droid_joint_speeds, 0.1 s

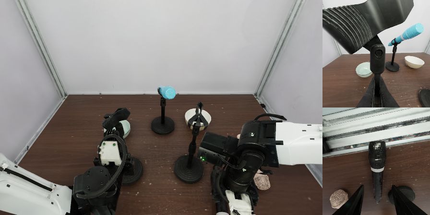R joints 61 88 61 -64 -3 -110, 115 -176 80, -5 0 -100, 15 99 -1, 59. L joints -73 99 29 70 -70 0, 249 127 166, 100 -5 -1, -5 -100 0, 11. Camera -86 8 581, 77 -1 -63, -1 -100 0

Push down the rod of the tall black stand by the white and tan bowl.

[0.00, 0.00, 0.00, 0.00, 0.00, 0.00, 0.35, 0.02, -0.01, -0.01, 0.01, -0.02, -0.17, 1.00]
